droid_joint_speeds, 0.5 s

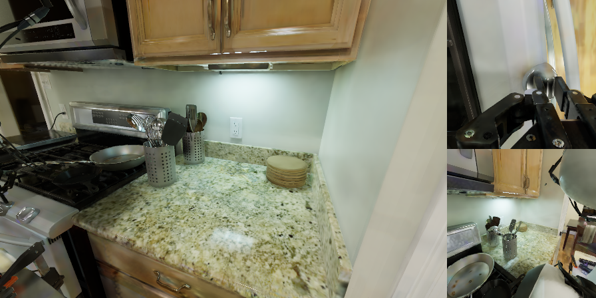R joints 35 25 32 -133 -39 151 11, 185 476 36, 8 -2 -100, -100 5 -8, 18. Camera 46 -390 404, 86 39 -33, 42 -91 2

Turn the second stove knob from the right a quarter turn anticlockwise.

[0.00, 0.00, 0.00, 0.00, -0.01, 0.02, 0.04, 1.00]
